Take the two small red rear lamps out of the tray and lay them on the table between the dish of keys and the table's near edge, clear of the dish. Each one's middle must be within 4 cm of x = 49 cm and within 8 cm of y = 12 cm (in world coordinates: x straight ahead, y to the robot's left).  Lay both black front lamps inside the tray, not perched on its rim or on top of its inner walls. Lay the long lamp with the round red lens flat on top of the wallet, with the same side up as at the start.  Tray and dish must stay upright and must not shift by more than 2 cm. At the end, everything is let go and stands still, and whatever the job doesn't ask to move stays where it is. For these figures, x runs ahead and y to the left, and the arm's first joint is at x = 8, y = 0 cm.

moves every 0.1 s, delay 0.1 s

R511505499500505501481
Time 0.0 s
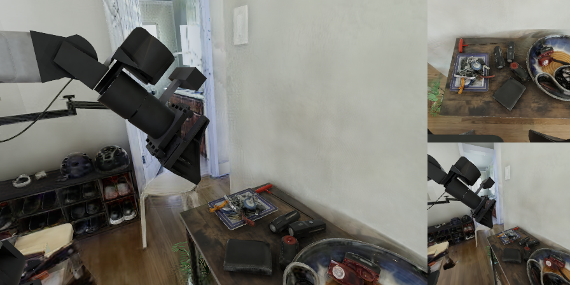C519 R489549346562571532547500412073

R523510498500511502481
R536515497500517503492
R544523495499522505508
R536523493499519505500
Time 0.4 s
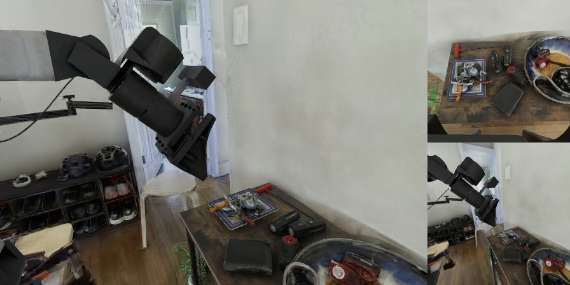C519 R495549347564571529541500409056

R535522492499520504500
R538521492499522504500
R534517493500519503500
R537522492500520504500
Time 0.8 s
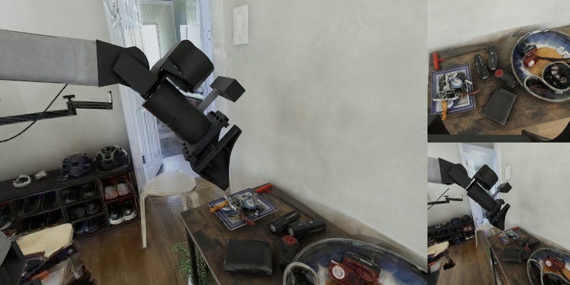C519 R506554346565574517524501403054

R536525490500522505500
R531522492499519505500
R531526491499520506500
R532528490499522507500
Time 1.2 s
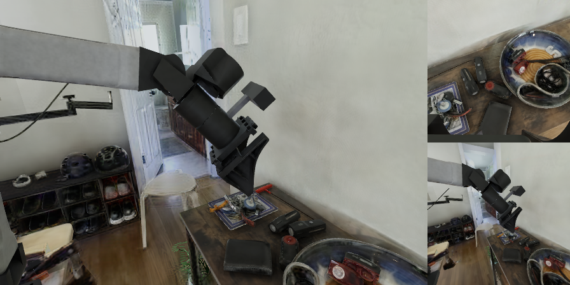C519 R517557346567574507508502400054

R526526490499519507500
R525531487499520509500
R524535486499522510500
R520532488498519510500
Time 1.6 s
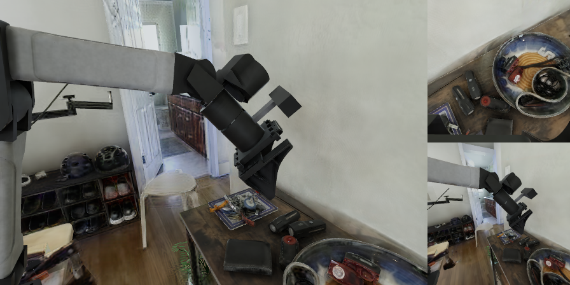C519 R529560346567574498491505401054

R521536487498520510500
R521538485498521512500
R517535486499519511500
R517541484499519511500
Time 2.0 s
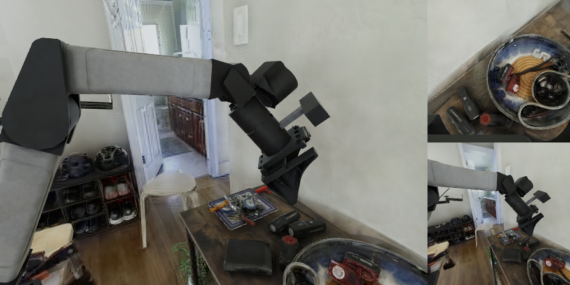C519 R540563345564576489475507404054

R513547483498518513500
R517549485498518512500
R508545487497514511500
R498546486497510512500
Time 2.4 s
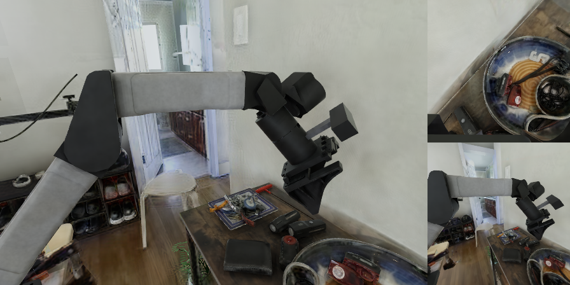C519 R550569344561577481460509409054

R494543486497507511500
R498541487497506509500
R500540488497505508500
R500539489497505507500
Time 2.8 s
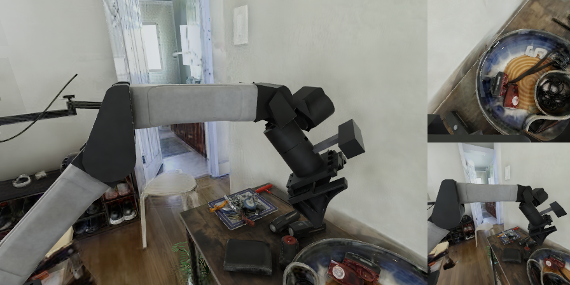C519 R551575342556580478456507411054

R500536491497504506500
R501533492498504505500
R502533492498504505500
R503535491498504505500
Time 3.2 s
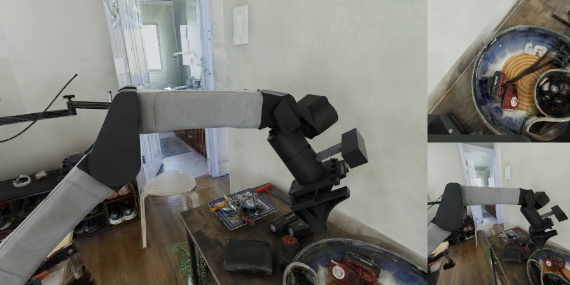C519 R552578341555580477455506411054

R503536491498504505500
R502531492498504505500
R501526493498503504500
R500523494498503504500
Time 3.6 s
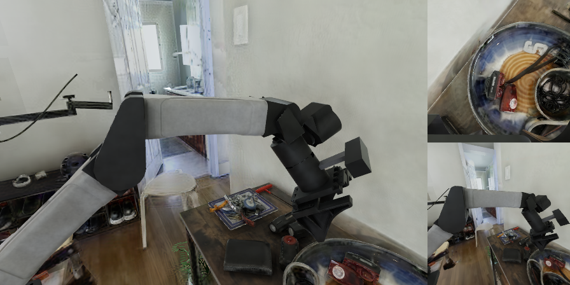C519 R553582341554581477454505412054

R499523494498503504500
R499523494498503504500
R499523494498503504500
R498521494498502504500
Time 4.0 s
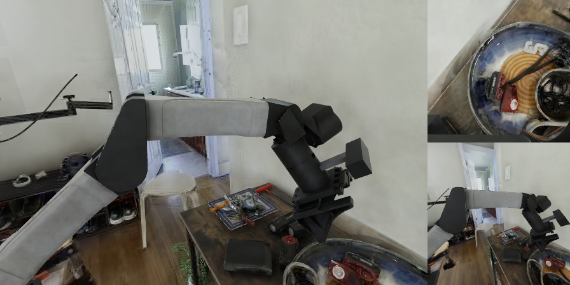C519 R553583340553581476453505412054

R498514495499502503500
R499506497
hold
hold
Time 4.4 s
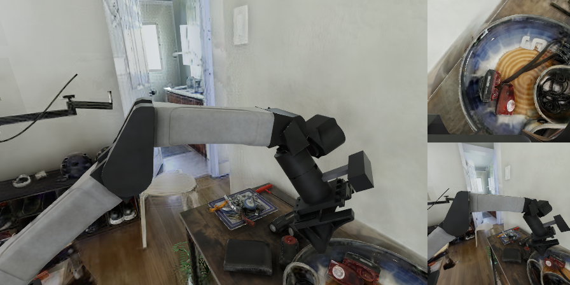C519 R553587339551582474451503413054

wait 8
R504511496499498502500
R508519492498497503500
R508522490498497504500
R506524489498497504500
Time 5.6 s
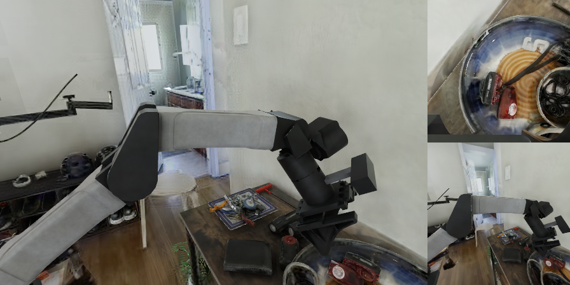C519 R555590339550582474451502413054

R505519491499497503500
R506514494500497502500
R506508499500496500500
R506507500501496500500
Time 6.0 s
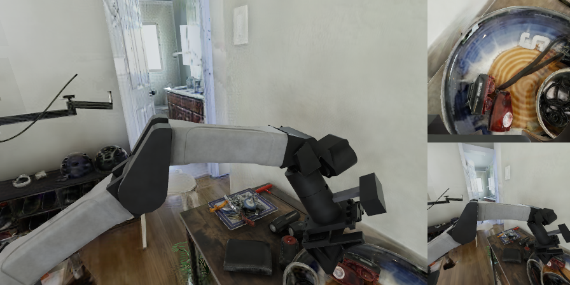C519 R556597335547584472450499413054

R506507500501496500500
R507509500501496499500
R508510500501497499500
R508510500501497499500
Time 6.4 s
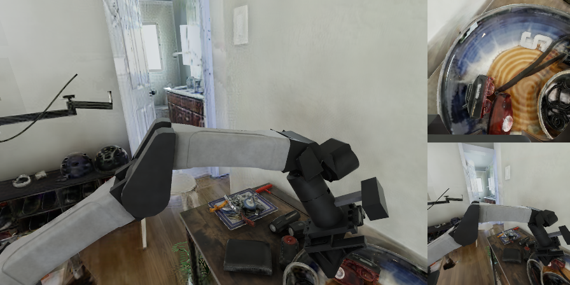C519 R557599335547584472451498413054

R508511500501497499500
R508508500501496499500
R508503501502496498500
R508499502502497498500
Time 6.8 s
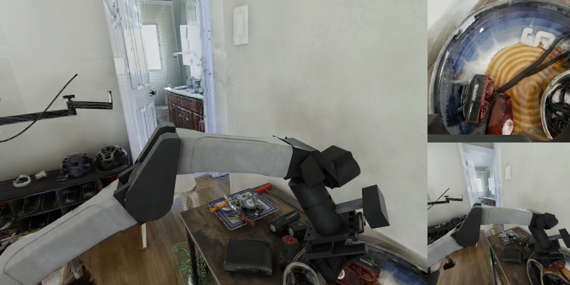C519 R557602334546584471451497413054

R508498502502497497500
R507498503502497498500
R505500503502497499500
R504500502502497499500
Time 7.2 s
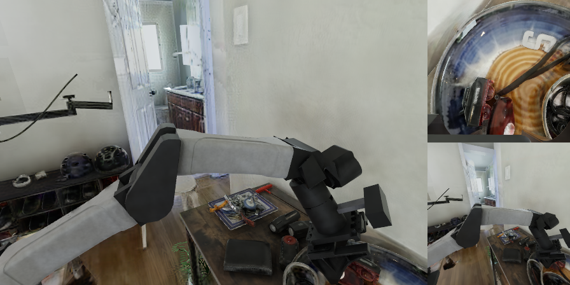C519 R558602334547584472451498413054

R503500502
R503500501
hold
R497501500
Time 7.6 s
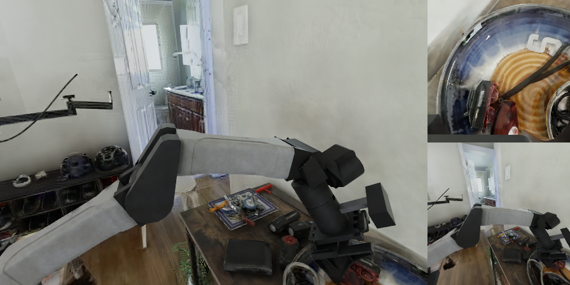C519 R560601335549583474453500412054

R497501500
R497502499
R497500500
R497500499
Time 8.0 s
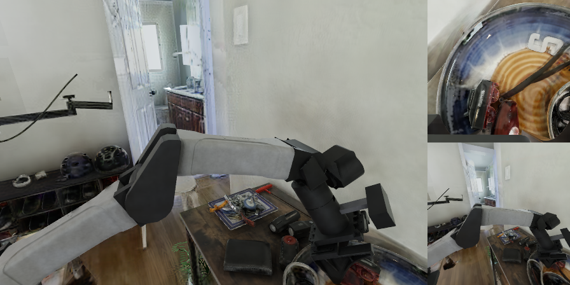C519 R559602335549583474453500412054

R498498500
R500496500
R501495500
R501495500
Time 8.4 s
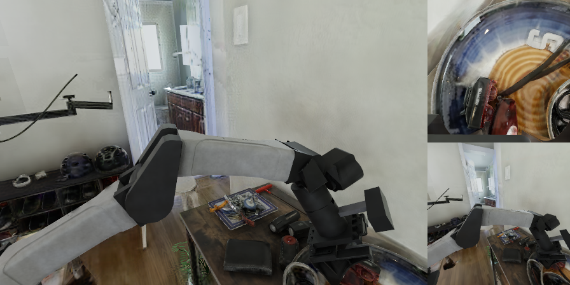C519 R559603334548584474453499412054

R501495500500500499460
R501495500500500499460
R501495500500500499460
R501496500500500499466
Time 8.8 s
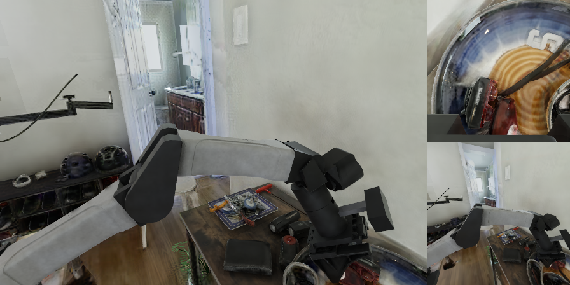C519 R559603335548584474453499412035

R501496500500500499466
R501496500500500499466
R498479500499498499490
R495462500499497499490
R487441502499493498490
R481424506499490497490
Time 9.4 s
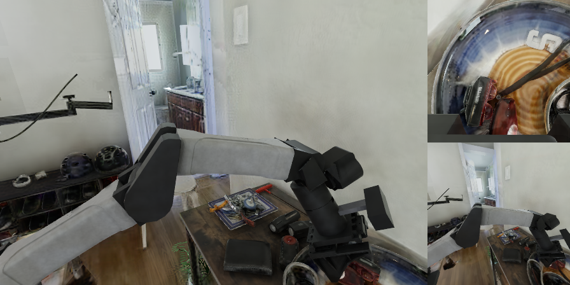C519 R558601334547584474454498411035

R473429514500486496490
R467447520500485497490
R462472528500483499490
R466493535500482500490
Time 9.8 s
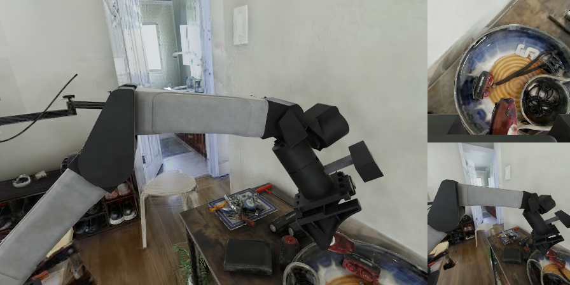C519 R549580335552582478463499407035

R468502537501482499490
R470501536501483498490
R484494526502488496490
R487487527503488493490
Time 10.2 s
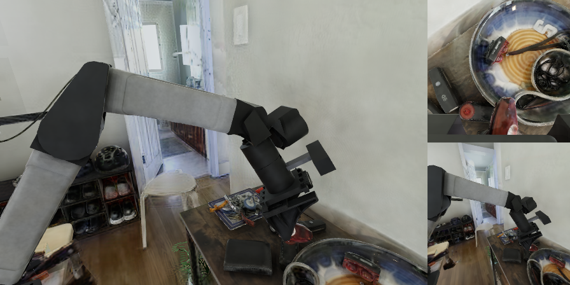C519 R534584344550585486479496402035

R485486528503488493490
R474490530502486495490
R482491528502488496490
R481493529503487496490
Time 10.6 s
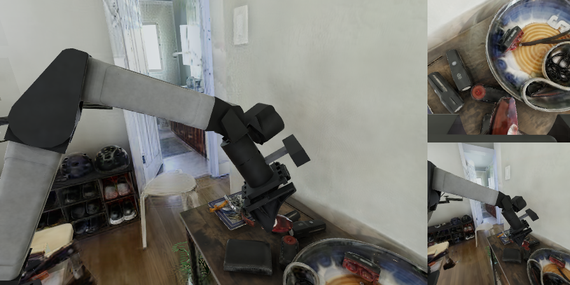C519 R526583350553584492490496401035

R479495529503487496490
R471496530502486497490
R480494525502489496490
R480493528502488496490
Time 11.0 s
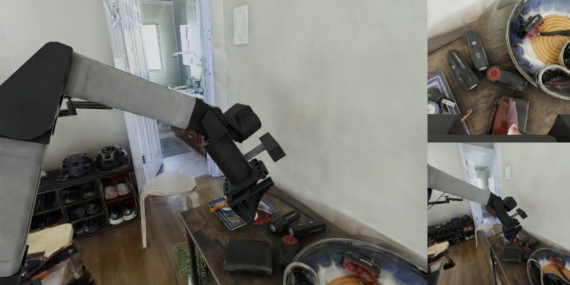C519 R517583356554584499502497400035

R478494529503488496490
R471496530502486497490
R478495525502489497490
R478495527502488497490
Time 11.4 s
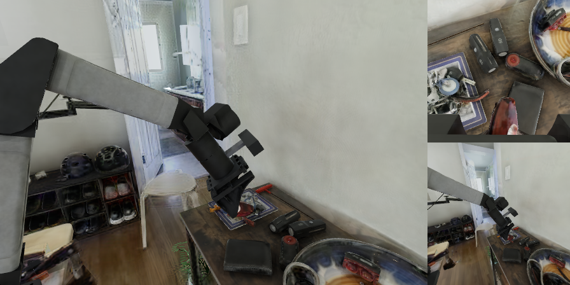C519 R508584364554584505514497401035

R477496527503488497490
R470497529502486498490
R477496525502489498490
R476496527502489498490
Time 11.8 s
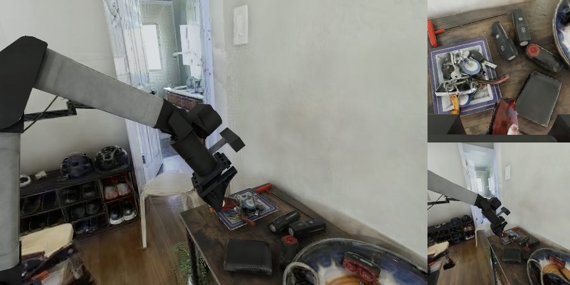C519 R499584370553584512526497403035

R475497527502488498490
R468498529502486498490
R475498524502489498490
R477503524502489498490
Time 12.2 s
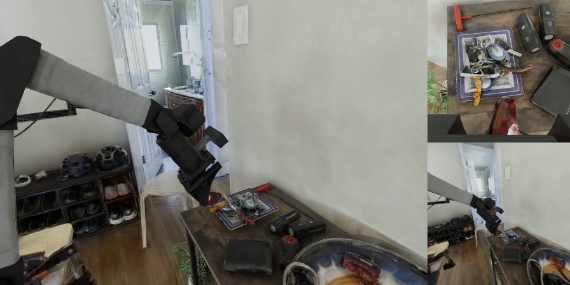C519 R490585377551584518538497407035

R478509525502489498490
R474514528502487499490
R480523526501488499490
R489528523502490499490
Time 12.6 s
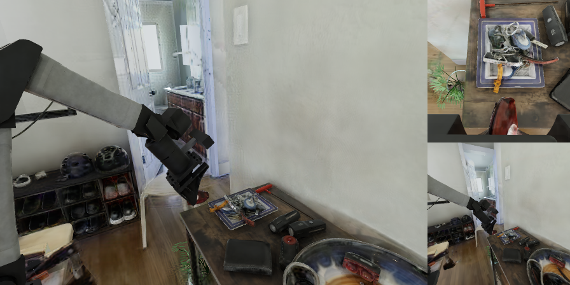C519 R481588383549584524548497412035

R499533517501493499490
R501536514500494501490
R500533511499495501490
R500528509499496501490
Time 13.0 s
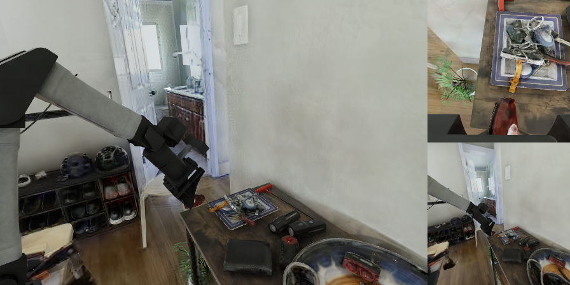C519 R479595387548583529554498416035

R501524508500497501490
R502523507
R501523505499497501490
R500523504498497502490
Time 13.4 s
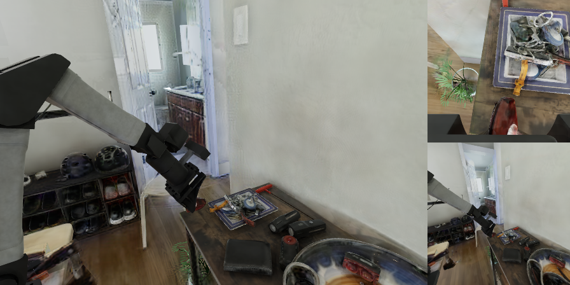C519 R480599389548582530555498417035

R499523504498497502490
R499523504498498502490
R499521503498498502490
R498519502498498502490
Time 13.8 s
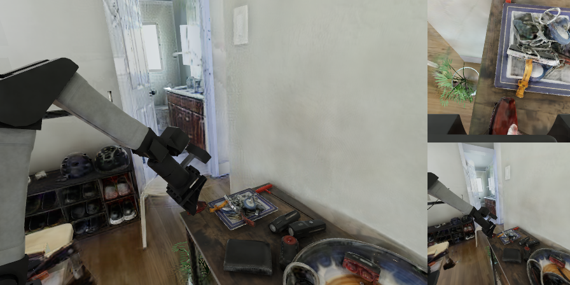C519 R480601390548582531556498417035

R498517502
R498515501
R498515501
R498515501
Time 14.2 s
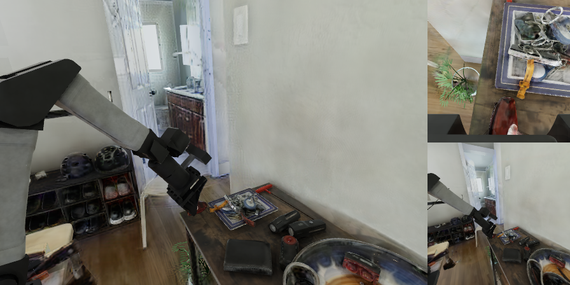C519 R480602390548582531557498418035

R497515501
R497513500
R499507501
R501501502
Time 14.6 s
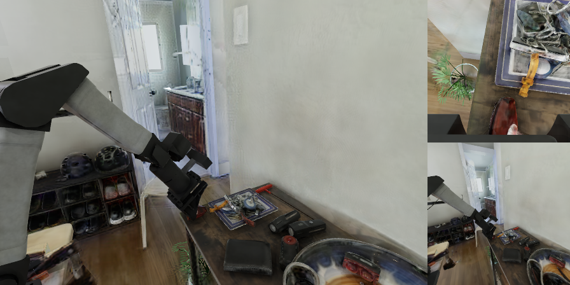C519 R480606389546584529557498418035

R501499502
hold
hold
hold
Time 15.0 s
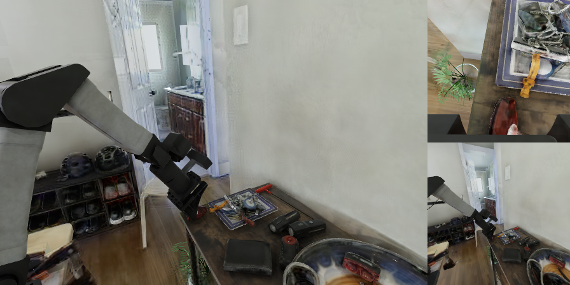C519 R480606390546584530558498418035

R500500500500500500520
R500499500500500500520
R500500500500500500519
hold
hold
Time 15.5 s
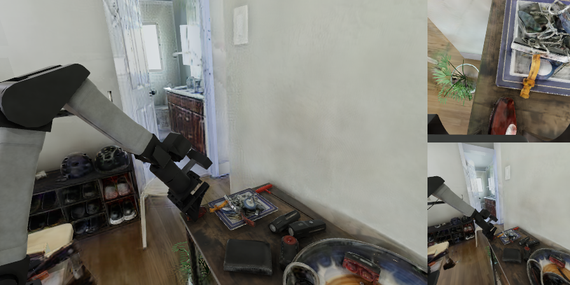C519 R480606390546584530558498418054

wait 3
R498483500500503500500
R496466499501505500500
R503447494502511499500
R511427491504516498500
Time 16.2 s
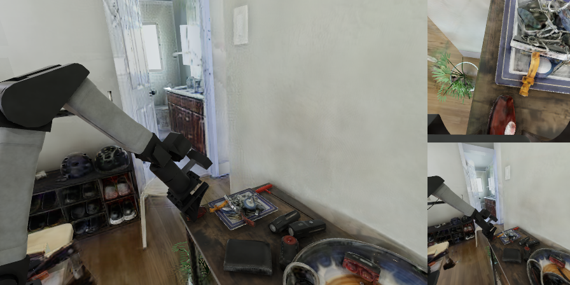C519 R479605389544585528557498418054

R525432485506520495500
R533448478505522495500
R533470468502522497500
R533485464499522499500
